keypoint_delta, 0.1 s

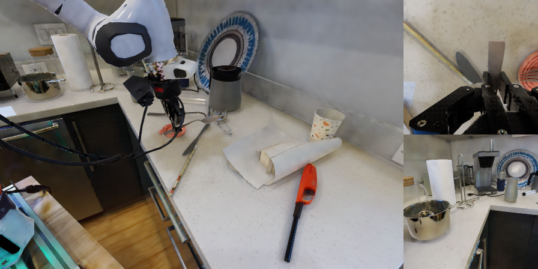R -80 324 537, 12 99 7, -50 0 86, 14. Camera 405, 0 55 84, 100 0 0

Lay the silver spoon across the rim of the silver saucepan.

R498499500493500513507500489
